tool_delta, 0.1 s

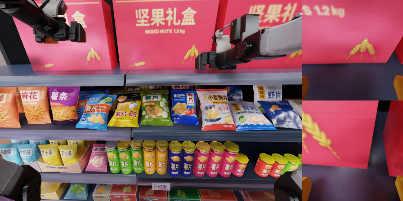R 252 84 578, -12 29 95, 99 1 12, 93. L -303 -21 523, 4 39 92, 100 -1 -4, 93. Camera 111, -1 40 92, 100 2 0

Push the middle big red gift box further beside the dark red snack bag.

R516484498508506497500 L500500500
